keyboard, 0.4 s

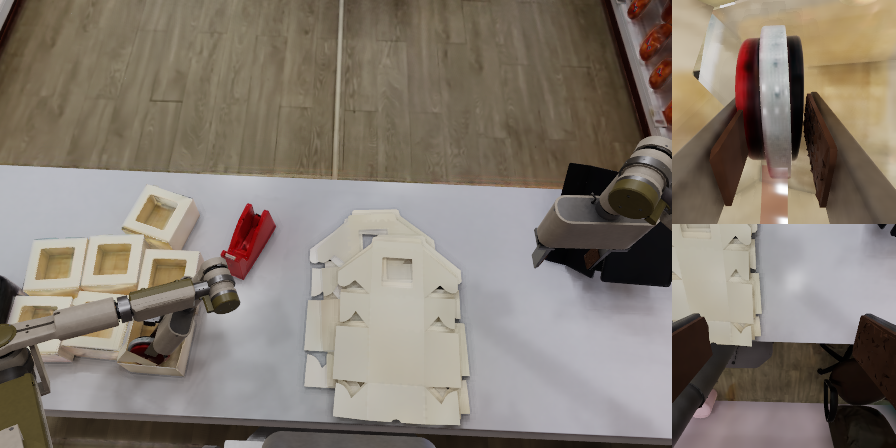R 405 853 386, -1 100 -2, 100 1 -2, 84. L -387 1206 331, -56 78 -29, 0 35 94, 29. Camera 1284, 1 88 47, 100 -2 0

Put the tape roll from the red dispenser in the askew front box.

L> a3 f6 x7
